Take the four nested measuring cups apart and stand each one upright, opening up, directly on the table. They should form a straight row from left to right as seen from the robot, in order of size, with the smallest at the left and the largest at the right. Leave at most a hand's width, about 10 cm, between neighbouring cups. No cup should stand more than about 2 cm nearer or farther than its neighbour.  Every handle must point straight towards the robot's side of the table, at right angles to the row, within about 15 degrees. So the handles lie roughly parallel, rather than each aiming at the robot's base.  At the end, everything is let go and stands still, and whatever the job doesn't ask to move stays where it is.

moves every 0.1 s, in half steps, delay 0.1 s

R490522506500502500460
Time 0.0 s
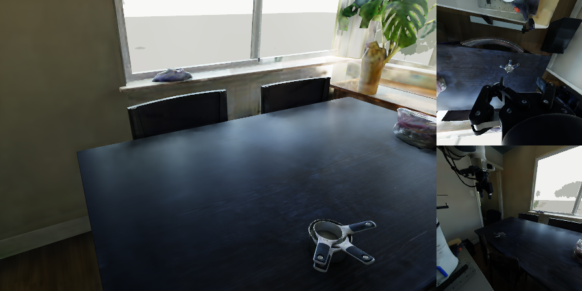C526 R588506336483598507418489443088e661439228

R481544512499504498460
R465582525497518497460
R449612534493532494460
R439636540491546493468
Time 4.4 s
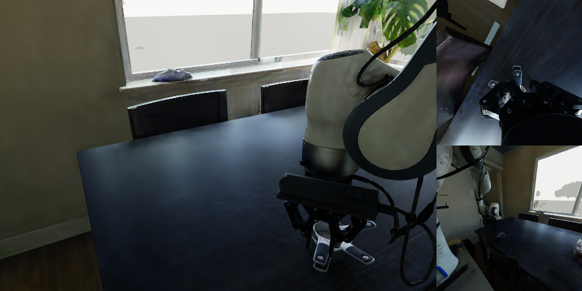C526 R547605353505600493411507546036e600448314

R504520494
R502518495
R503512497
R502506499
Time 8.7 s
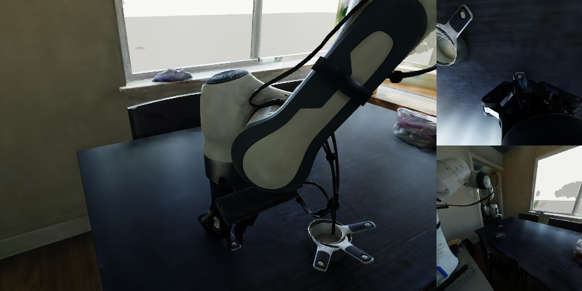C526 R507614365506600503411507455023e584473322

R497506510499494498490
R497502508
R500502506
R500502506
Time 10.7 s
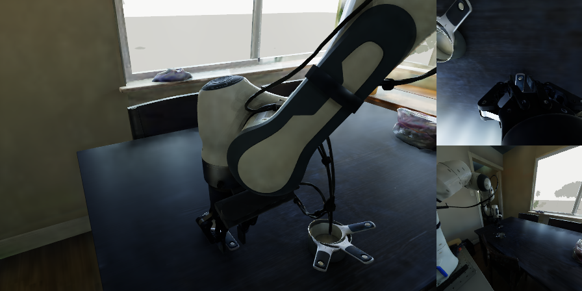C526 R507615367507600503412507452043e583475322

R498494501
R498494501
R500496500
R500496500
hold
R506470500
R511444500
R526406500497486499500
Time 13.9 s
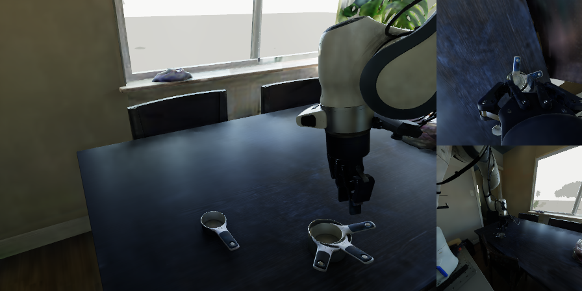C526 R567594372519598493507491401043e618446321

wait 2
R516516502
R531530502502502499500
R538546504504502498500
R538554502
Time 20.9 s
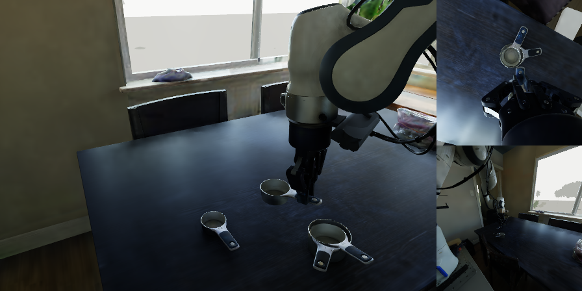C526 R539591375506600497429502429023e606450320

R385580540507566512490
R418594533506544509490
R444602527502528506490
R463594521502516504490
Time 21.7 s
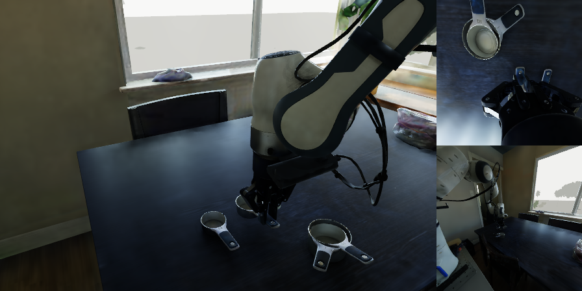C526 R526609378501600498413500451023e595465326

R482538514
R484532513
R484526513
R486522512
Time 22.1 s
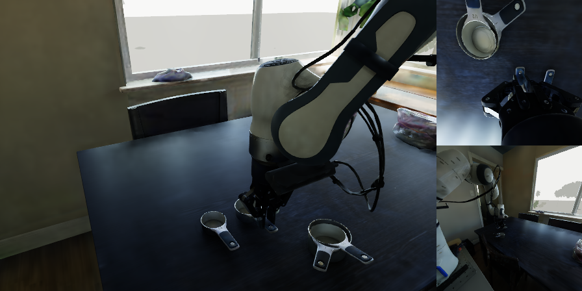C526 R526612379501600498413500451023e594467327

R486520512
R485520510
R485520510
R488518507
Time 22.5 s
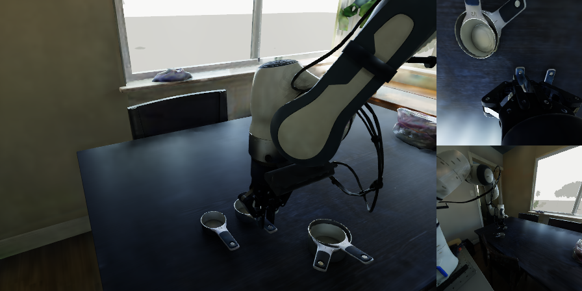C526 R525612380501600500412501452023e593468327

R491514504
R494506502
hold
hold
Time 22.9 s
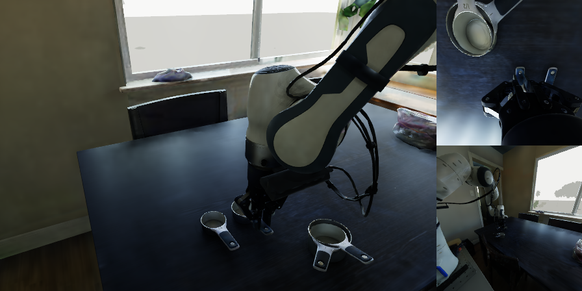C526 R524614380500600500412501453023e592470327

hold
hold
hold
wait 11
R504500498498500501519
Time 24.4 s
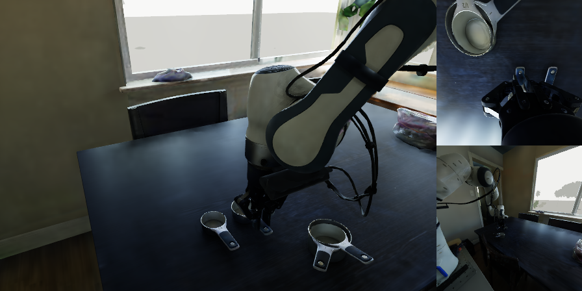C526 R524614380500600500412500453023e592470327

R504500498498500501519
R504500498500500500519
R501498497500500500512
R497498499
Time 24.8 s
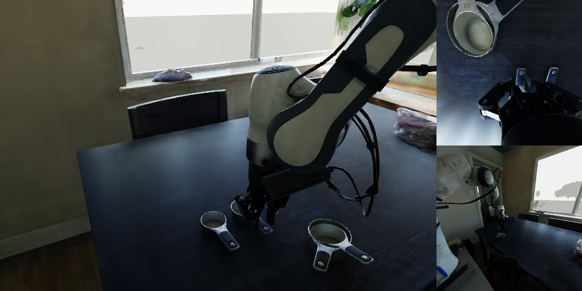C526 R525615380501600500412500453041e592470327

R496496500
R496496500
R496496500
R498496501
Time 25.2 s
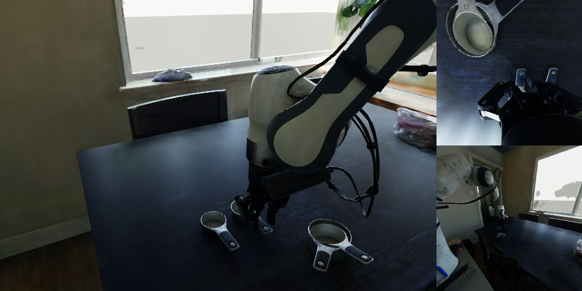C526 R524615380500600500412500453043e592470327

hold
hold
hold
R503476501
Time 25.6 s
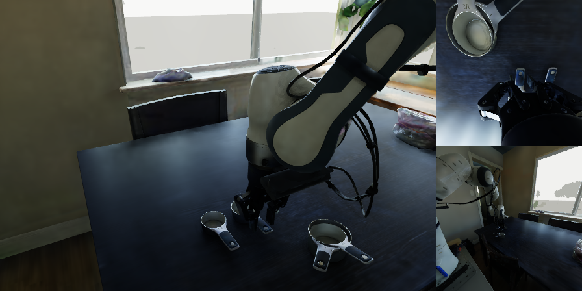C526 R524614380500600500412500453043e592469327

R506452498
R516416491497500499500
R530390483494502496500
R556392468491502493500
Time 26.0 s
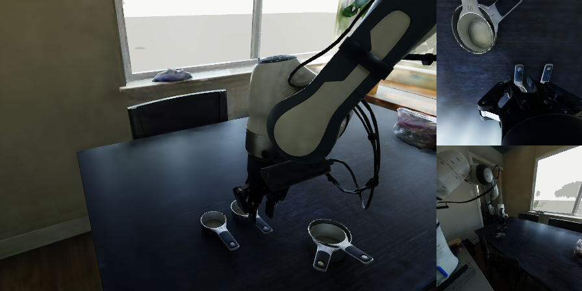C526 R524606381499600501412500453043e594464325

R578402459488502492500
R610436442485502491500
R633466429483502490500
R647486421483502490500
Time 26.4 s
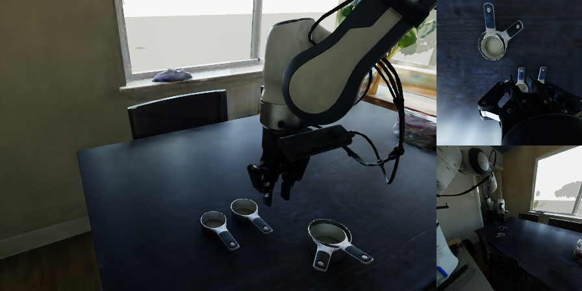C526 R533595377502600497411500454043e600454321

R651496419483502490500
R632494427485502491500
R611492438489502494500
R577490451495502498500
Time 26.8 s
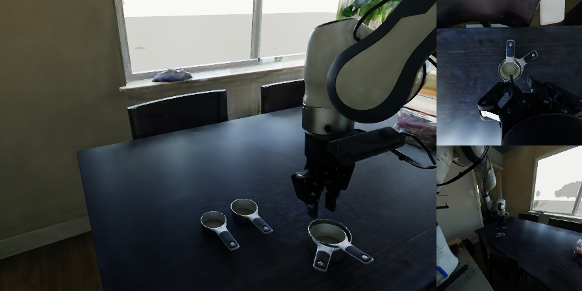C526 R556595367508599488410502455043e608446317

R554490463
R528492478
R512492487
R502494495
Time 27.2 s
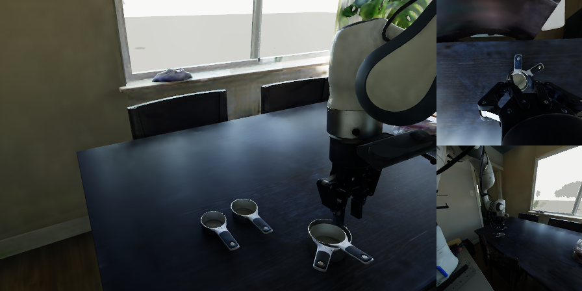C526 R563595362509599487410502456043e611443314

R497496499
R496496502
R496496502
R496496502
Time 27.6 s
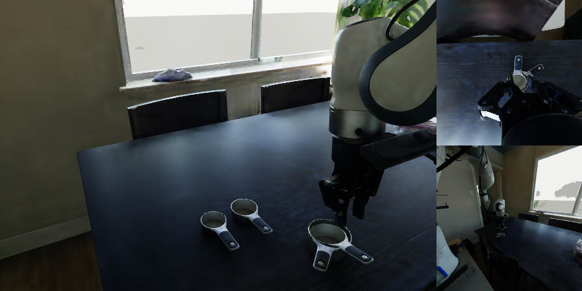C526 R563594362508599487410502456043e612442314

hold
hold
hold
hold
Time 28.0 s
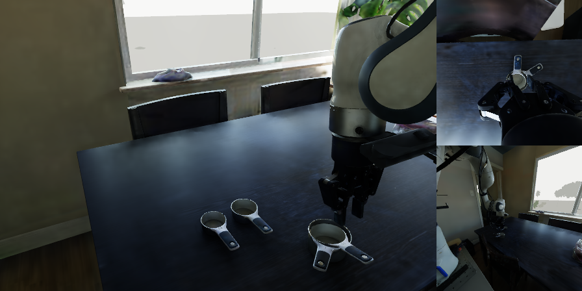C526 R563594362508599487410501456043e612442313

hold
R507516484
R514532471
R518548465498500501500
R517554467
R512554478
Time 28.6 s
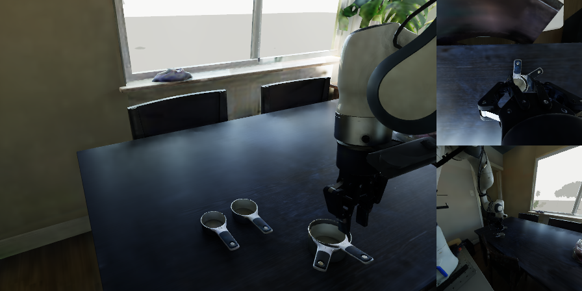C526 R564597358507599486410500456043e612442314

R510550487
R507546495
R504542500
R502538504
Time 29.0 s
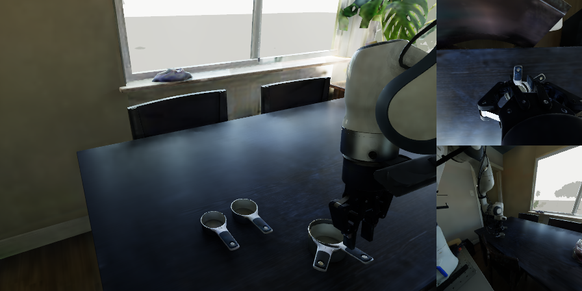C526 R566602355506599485410499456043e611444316

R502538504
R500538504
R500538504
R500534506
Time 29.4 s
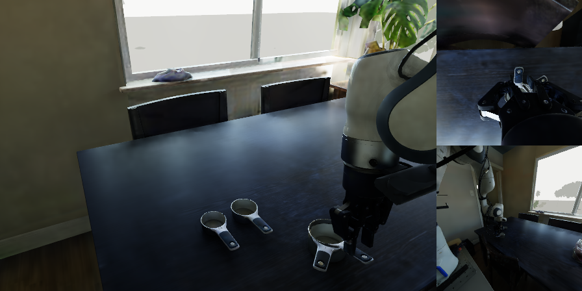C526 R566605354505599485410498456043e610446317

R499528507
R499522509
R497518510
R498518512
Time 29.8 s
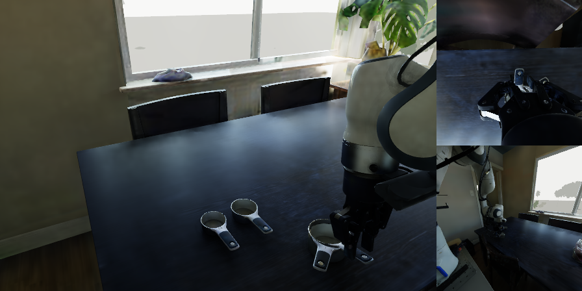C526 R566607353505599485410498456043e610447318

R498518512
R497516510
R494512507
R495508504
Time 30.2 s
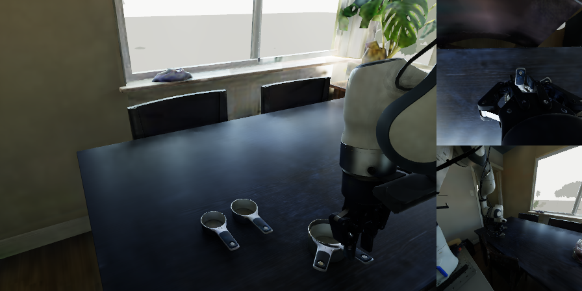C526 R566609354507599486410500456043e609448319

R497504503
hold
hold
R502496499
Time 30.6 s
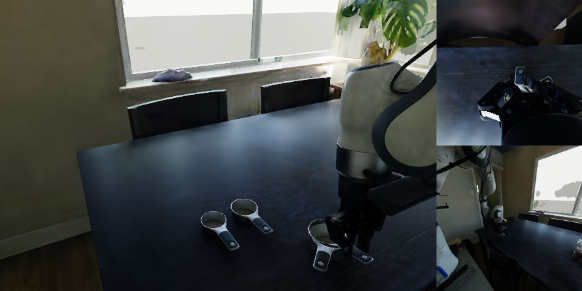C526 R566609355507599486410500456043e608449320

R502496499
R501496497
R501496497
R501496497
R503496497
R503496497
R503496497
R503496497
R503496497
R503496497
R503496497
R501496497
R502496499
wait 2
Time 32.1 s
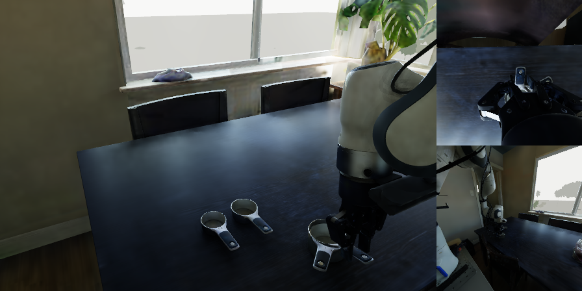C526 R566609355507599486410500456043e608448319

hold
hold
hold
R500500500498500501460
R500500500498498501460
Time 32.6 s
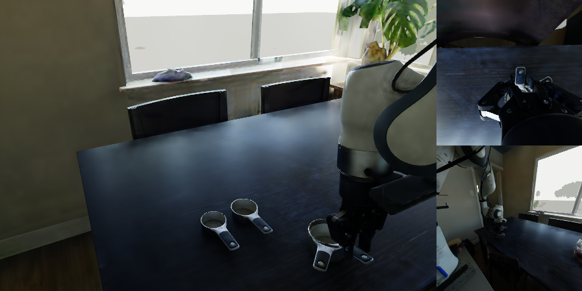C526 R566609355507599486410500456040e608448319

R500502500498498501461
R499502498498498501470
R499502498498498501475
R499502498497498499475
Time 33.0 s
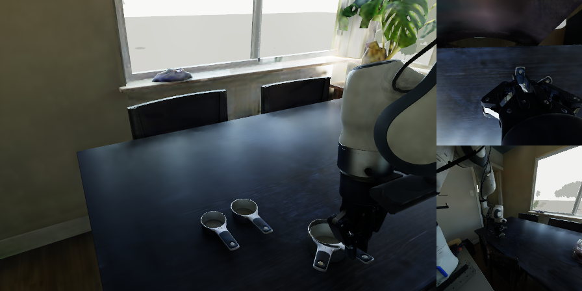C526 R566609355507599486410500456025e608448319

R500502500499498498475
hold
hold
hold
hold
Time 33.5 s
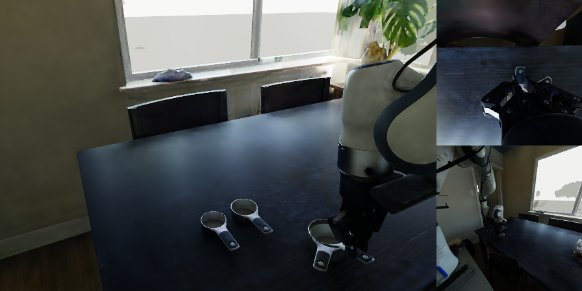C526 R566609355507599486411500455025e609448319

R500478496
R503456492
R503422490
R503392490
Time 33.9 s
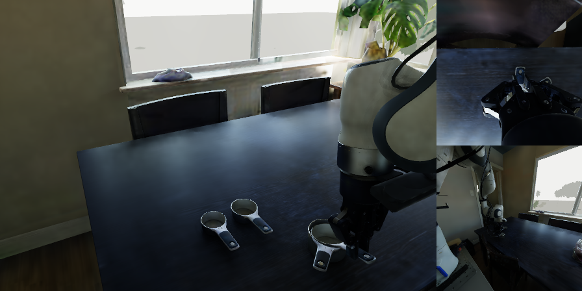C526 R566607354509598485411501455025e609447318

R493394509504502505490
R488408529507502506490
R471446566512500508490
R453478592512500508490
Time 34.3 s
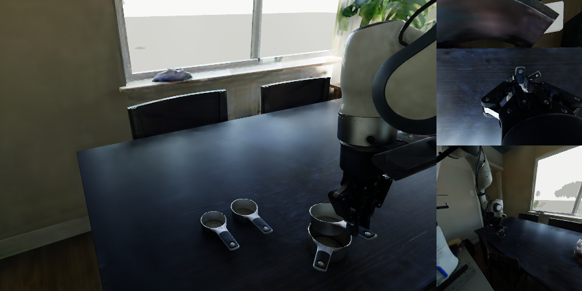C526 R564593358507599488411501454025e612441312

R436504619513498510490
R427520638514498507490
R424534641514498507490
R425540639513496505490
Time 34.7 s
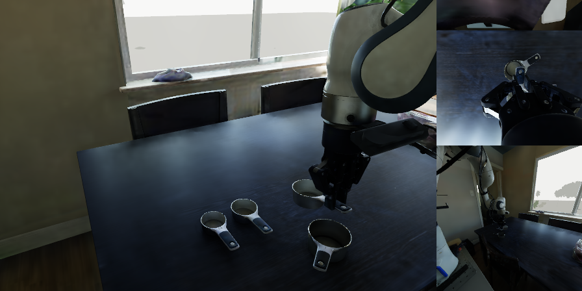C526 R555591373503600494411500454025e610444315

R433558618510496504490
R443572603510496503490
R459584575507498501490
R472592554507498501490
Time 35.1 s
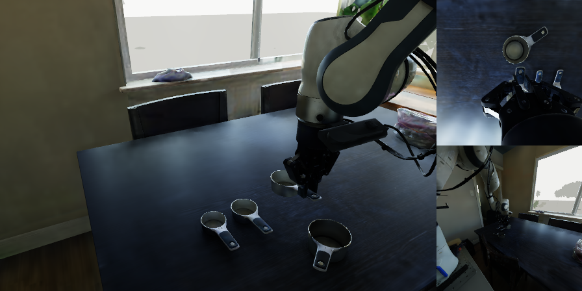C526 R548596386501600497412499453025e606452322

R481586538507498501490
R484576530507500501490
R485558528507500501490
R486544525508500503490
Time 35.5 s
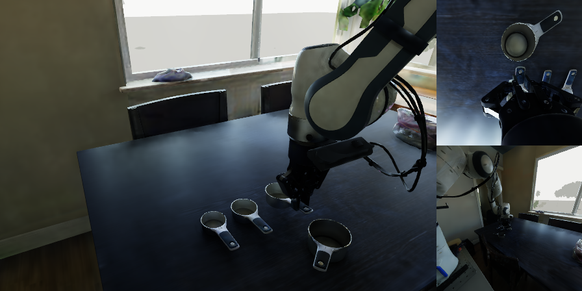C526 R547607388501600496412500453025e603460328

R486534525508500503490
R488528524510500503490
R490522523510500503490
R491516521510500503490
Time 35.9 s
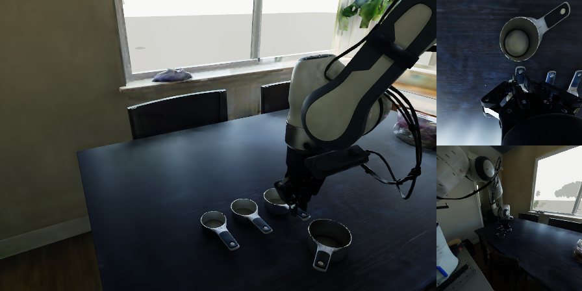C526 R546611389501600496412499453025e601464329

R491512521508500503490
R491510521508500503490
R491508521508500503490
R493510520507500501490
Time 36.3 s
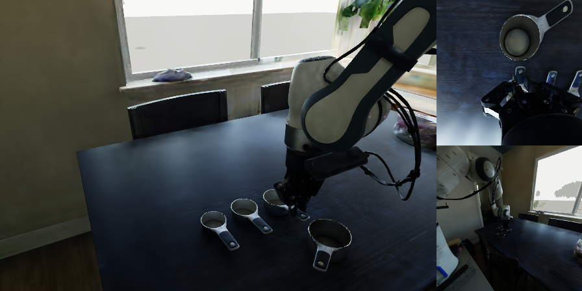C526 R546612389501600497412499452025e601465330

R493510516507502501490
R496508510
R495504504
hold
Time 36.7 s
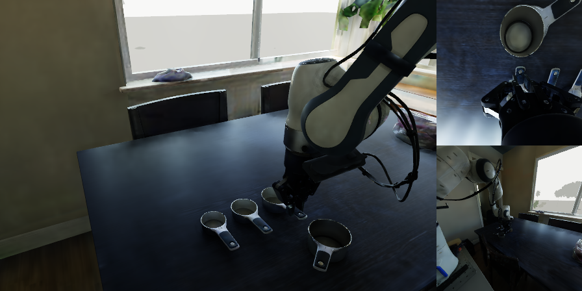C526 R545613391500600500412500452025e600465330

hold
hold
hold
hold
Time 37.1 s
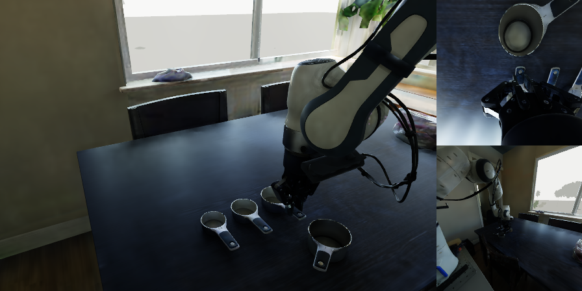C526 R545613391500600500412500453025e600466330

R502502499500500500518
R502502499500500500518
R502502499500500500518
R502500499500498500511
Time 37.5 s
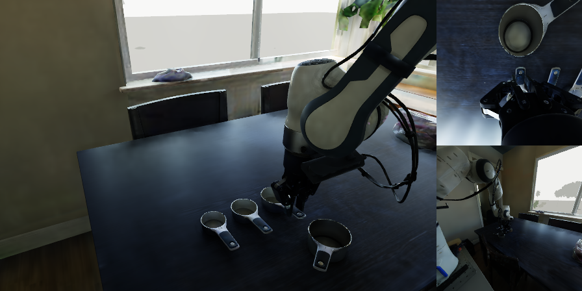C526 R545614391500600500412500453040e600466330

hold
R500496500
R500494500
R500496500
R500496500
R500496500
R500496500
R499496498
R500472496
R501448493
R504418483498518501500
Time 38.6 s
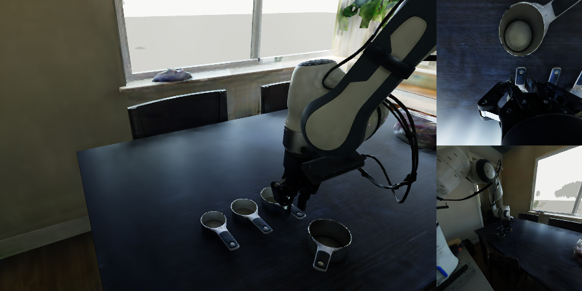C526 R544612392500600501412500453043e600464329

R511396468497536499500
R520398438495560498500
R527408413493574499500
R534436391493582499500
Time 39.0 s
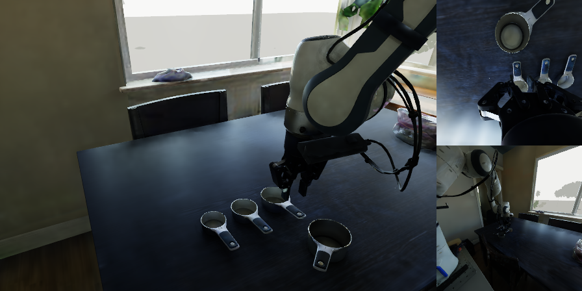C526 R544599390499600503404499472043e601456323

R542460379493584499500
R543478377495586498500
R542488379497588499500
R539492385498584501500
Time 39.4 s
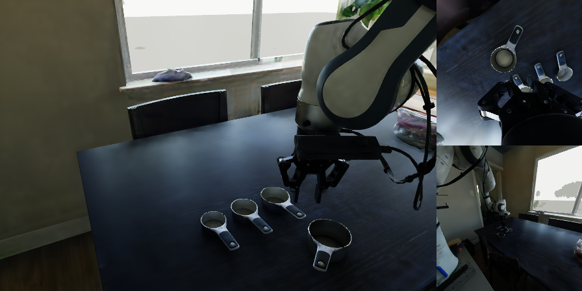C526 R548596375501600500401501512043e601447314

R537492390498580501500
R533492411498558501500
R530490430500540500500
R522490454501524502500
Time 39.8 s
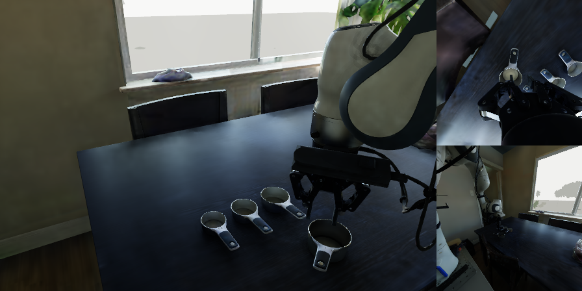C526 R551596362501600500409501541043e601443307

R517490472499516503500
R512492482499510503500
R508494488498508501500
R507494491498508501500
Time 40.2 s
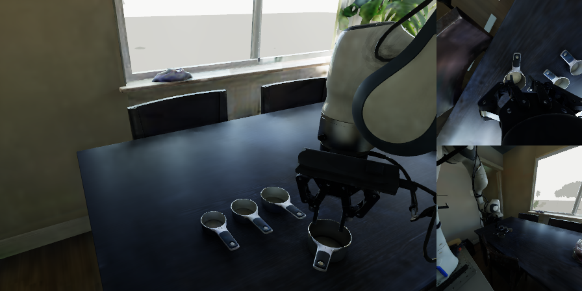C526 R552595360501600500410500544043e601441305

R507496491498508501500
R507496491498506501500
R503496492
R501496493
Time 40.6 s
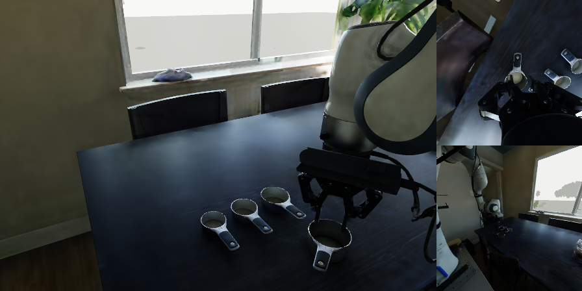C526 R553595359500600500412500547043e601441305

hold
hold
hold
hold
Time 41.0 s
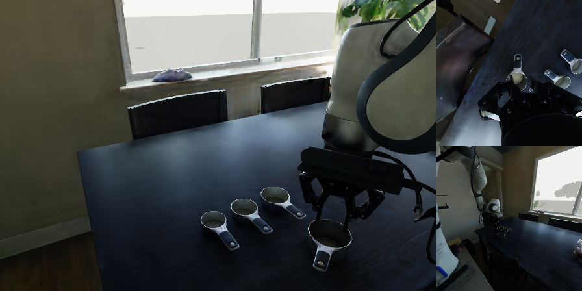C526 R553594358500600500412500547043e601441304

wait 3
R490518487
R482534473
R478550468
R479560470
R482562477
R487556488
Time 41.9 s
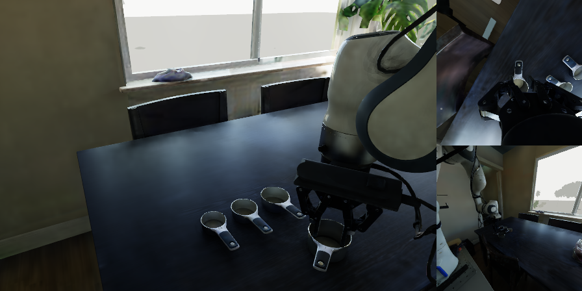C526 R551599353501600499412501547043e599442304

R490548497
R491542504
R490536508
R489536509
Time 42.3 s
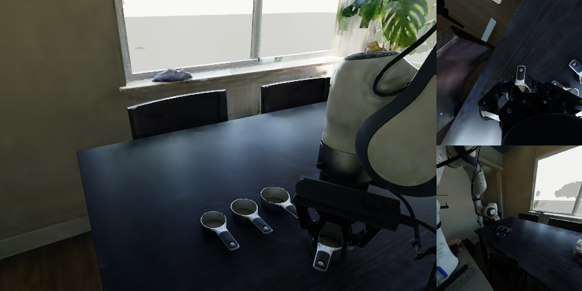C526 R551605351501600499412501547043e596445306

R489534509
R489536509
R489532509
R489528509
